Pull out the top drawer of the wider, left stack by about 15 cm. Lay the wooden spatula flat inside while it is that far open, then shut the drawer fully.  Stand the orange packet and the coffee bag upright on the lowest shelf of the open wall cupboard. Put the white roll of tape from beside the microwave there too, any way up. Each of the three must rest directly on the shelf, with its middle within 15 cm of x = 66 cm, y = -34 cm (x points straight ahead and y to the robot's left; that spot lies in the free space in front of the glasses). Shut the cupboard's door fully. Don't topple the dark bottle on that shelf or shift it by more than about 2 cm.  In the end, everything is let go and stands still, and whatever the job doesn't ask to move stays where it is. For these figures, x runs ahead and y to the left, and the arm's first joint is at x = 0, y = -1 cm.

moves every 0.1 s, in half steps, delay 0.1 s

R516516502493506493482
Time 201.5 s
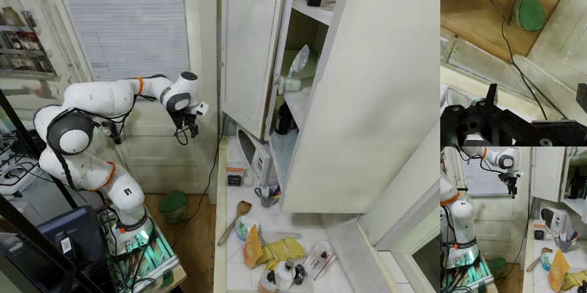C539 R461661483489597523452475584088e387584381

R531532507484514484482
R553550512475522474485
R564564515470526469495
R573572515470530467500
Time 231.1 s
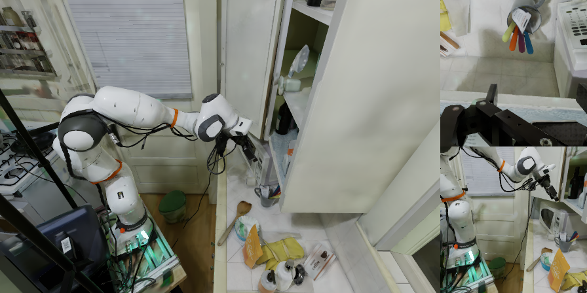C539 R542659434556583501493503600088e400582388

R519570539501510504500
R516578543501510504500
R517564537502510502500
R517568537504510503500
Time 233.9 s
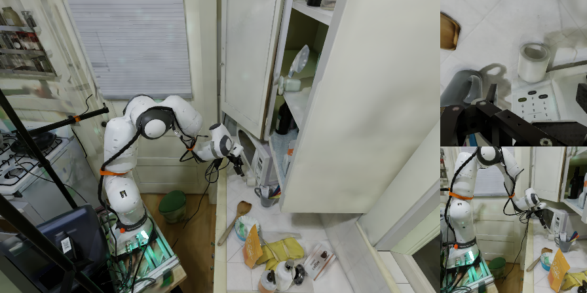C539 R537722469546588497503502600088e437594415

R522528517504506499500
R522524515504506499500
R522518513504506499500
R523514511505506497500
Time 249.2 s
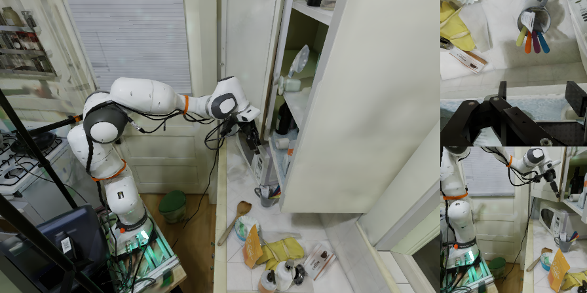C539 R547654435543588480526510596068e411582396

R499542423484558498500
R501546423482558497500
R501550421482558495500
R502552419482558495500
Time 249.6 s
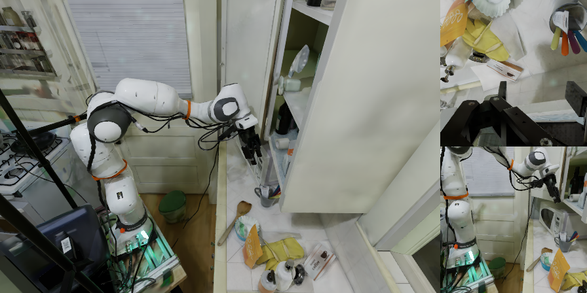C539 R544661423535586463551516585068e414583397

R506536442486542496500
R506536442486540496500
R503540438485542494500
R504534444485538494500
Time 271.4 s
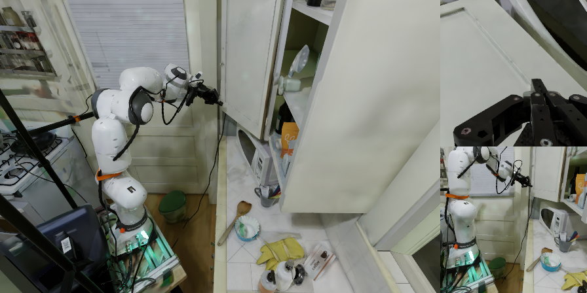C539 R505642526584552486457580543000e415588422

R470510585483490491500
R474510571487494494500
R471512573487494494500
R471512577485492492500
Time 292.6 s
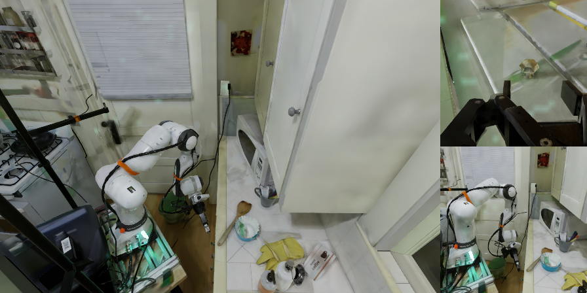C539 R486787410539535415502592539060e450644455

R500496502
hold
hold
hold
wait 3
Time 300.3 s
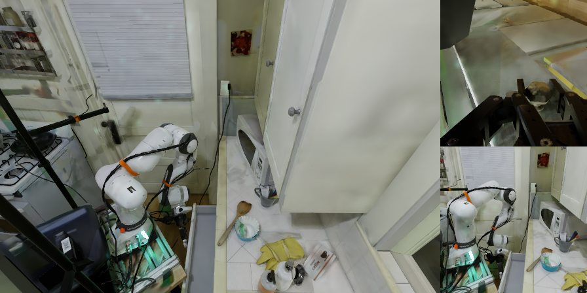C539 R455795393529539413501591542032e450650456

R505496509500500498518
R503494507500500500511
R498494502
R496492499
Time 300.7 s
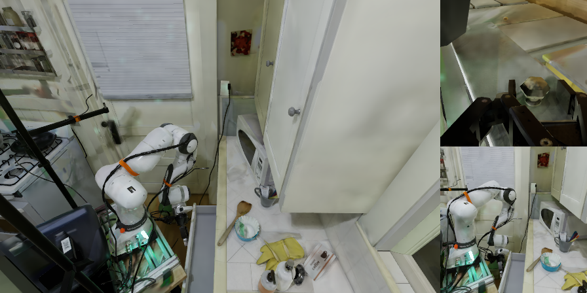C539 R456796394530540413502591542050e450650456

R496492499
R496492499
R496494497
R498494498
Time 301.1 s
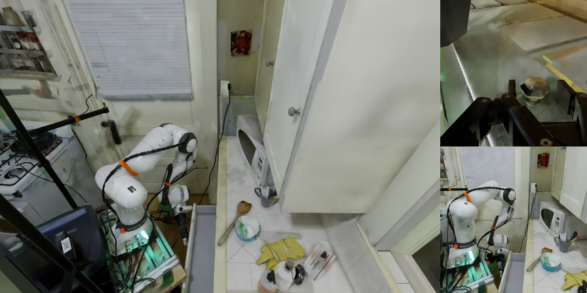C539 R455795394530539413502591542050e449650457

R498494498
R500494500
R492482527502502502500
R484470552
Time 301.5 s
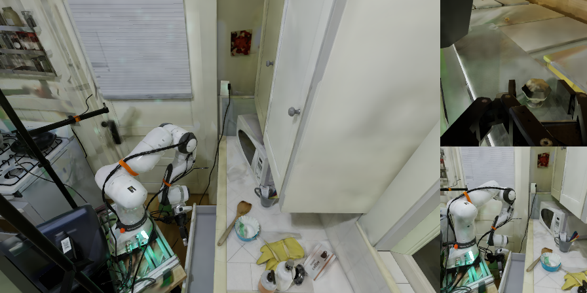C539 R455795394529539413502591542050e449649457

R481466562
R478436572507510495500
R474408571510520489500
R477384561514530486500
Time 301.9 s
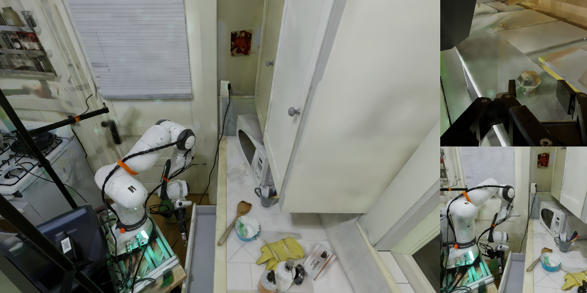C539 R452791402525542413504589545050e447643457

R482370552517536482500
R488366539519542483500
R492366527521544481500
R500372514521546481500
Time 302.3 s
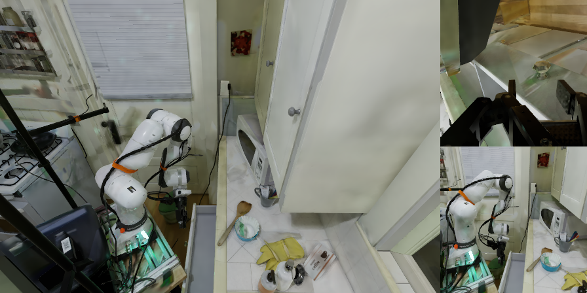C539 R449779411515548413518585550050e444628452

R505380507519546479500
R514390498519546479500
R521398493518546476500
R533408483518546474500
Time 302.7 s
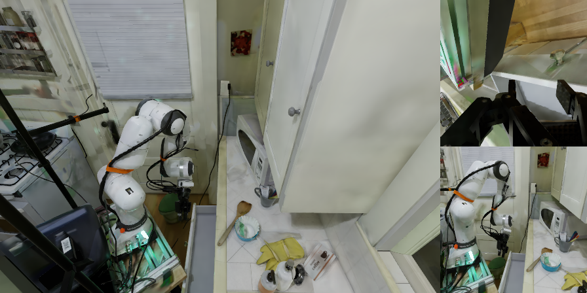C539 R450761414498557418540576552050e440608437

R542414474516546474500
R554422463514546472500
R561428458512548471500
R565434455512548471500
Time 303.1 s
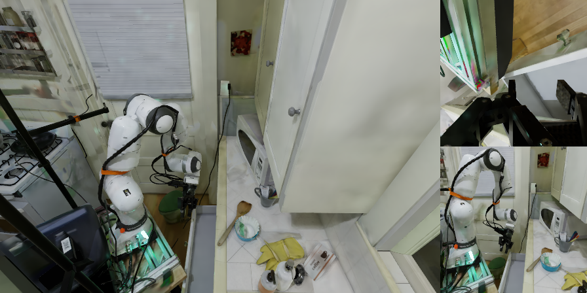C539 R455751411488564424556568547050e436597425

R567436455513550469500
R569438453513550469500
R569438455513550469500
R569440455511550469500
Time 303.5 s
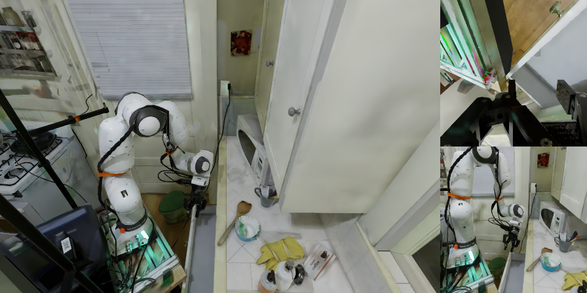C539 R467741404478572434576555534050e431590412

R571440456511550469500
R573444456510550471500
R575448458510550471500
R575456458510548471500
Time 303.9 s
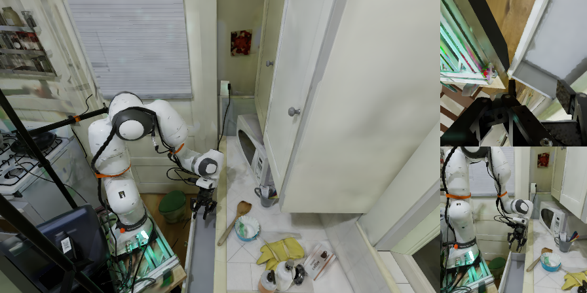C539 R475734398474578444587544520050e426586404

R572462460511548469500
R569472459513548469500
R565478459512548471500
R560488460514548472500
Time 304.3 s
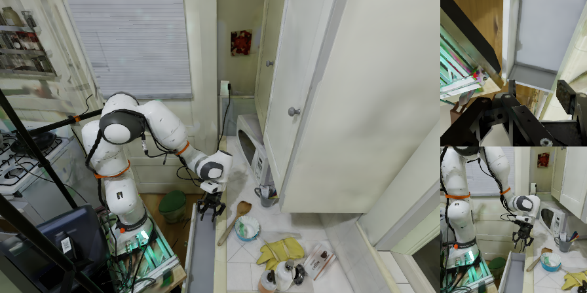C539 R487729392474587458596529501050e423585398

R560494460514548472500
R558502462514548472500
R554508461516548472500
R550510463514544474500
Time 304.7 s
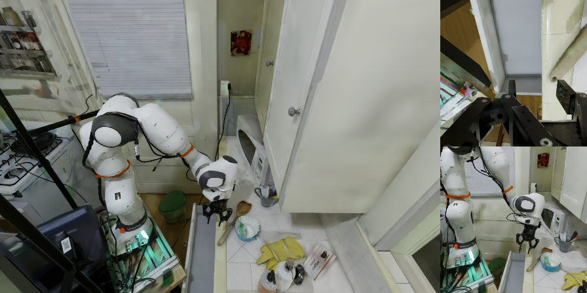C539 R495728388480594473597516482050e422584395

R539512465513540478500
R533512470511534481500
R521510479506526489500
R517510480503522490500
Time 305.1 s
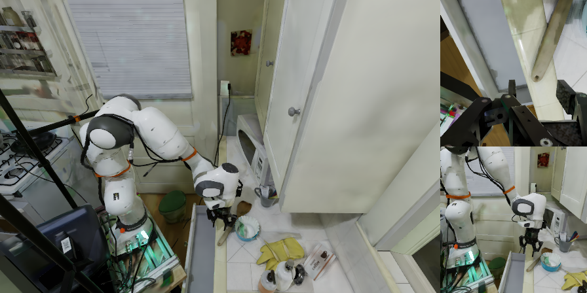C539 R501729384488598485594506466050e422584393

R517510482503520492500
R517512480503520492500
R517512478503520492500
R517514478503520492500
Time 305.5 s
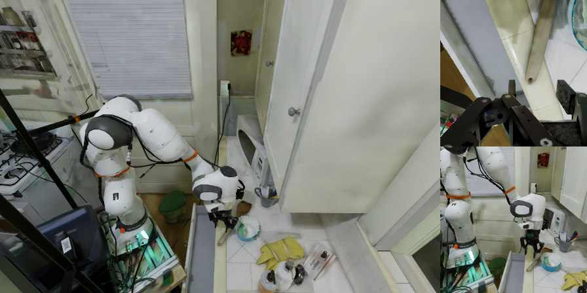C539 R503730383492599489592503460050e422584392

R517514478503518494500
R511514481500514498500
R509512483498508500500
R506512487498506502500
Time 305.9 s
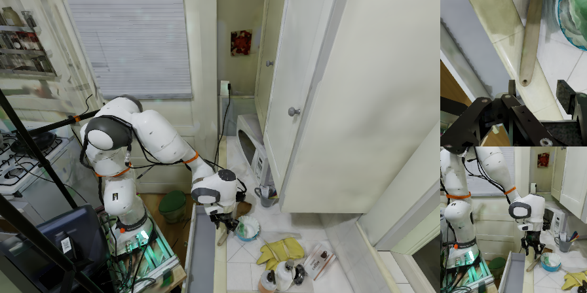C539 R505730381496600492589500454050e422584391

R504510488498506502500
R504510488497506504500
R504510488497504504500
R504508488
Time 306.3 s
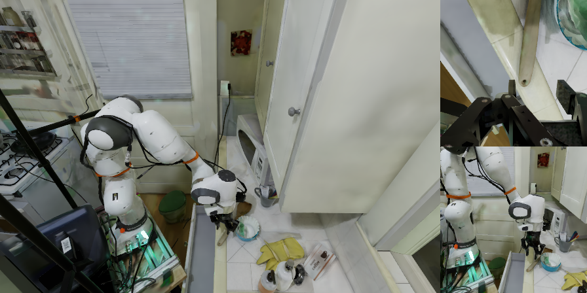C539 R505731381496600492588500453050e423584392

R507506493
R508502497
R508500501
R504498503
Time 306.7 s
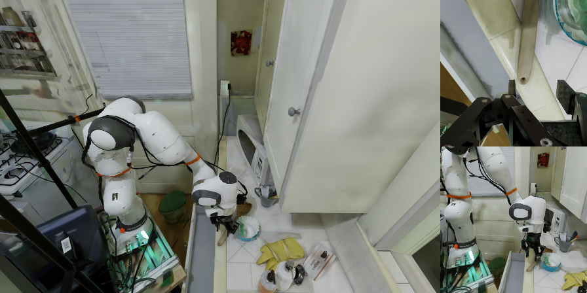C539 R506732379495600492588500452050e424585392

hold
R496498501
R496498499
R496498499
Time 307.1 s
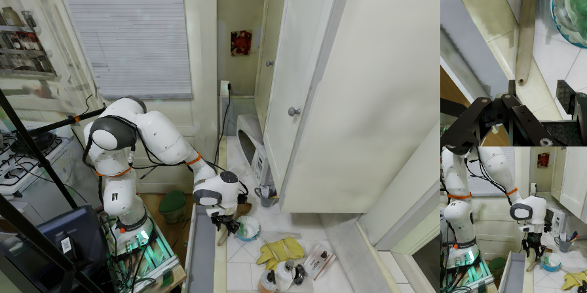C539 R507732380495600491588500452050e425585392

R496498499
R496498501
R498498502
hold
hold
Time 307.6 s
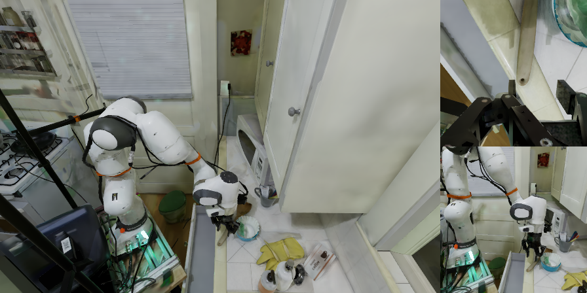C539 R506732380495599491588500452050e426585392

hold
R499520506500502498500
R500546512
R502570516
R503590519500504498500
R506594517
R508592513
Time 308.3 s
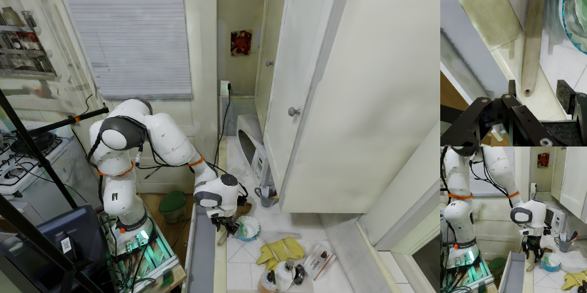C539 R506739382494600492586501450050e431587394

R513576508
R516562502
R516540498499494496500
R515524494499494496500
